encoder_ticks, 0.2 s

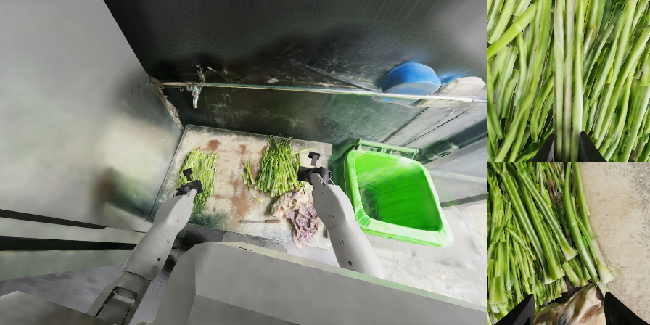R joints 3 -19 23 100 -56 -54 -45, 504 -150 175, 44 2 -90, 0 -100 -2, 50. L joints -25 21 1 -93 51 34 -31, 355 407 48, 41 19 -89, 47 -88 2, 18. Torso joints -108. Base. Head 13 66. Camera 140 75 943, 42 10 -90, 22 -97 0
2079,1837,2310,3182,1415,1433,1538,50,1761,2282,2062,990,2634,2434,1699,18,-108,0,0,2048,2196,2802

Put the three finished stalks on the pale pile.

2014,1837,2378,3119,1326,1442,1459,44,1762,2281,2060,989,2629,2429,1694,12,-108,0,0,2048,2196,2803
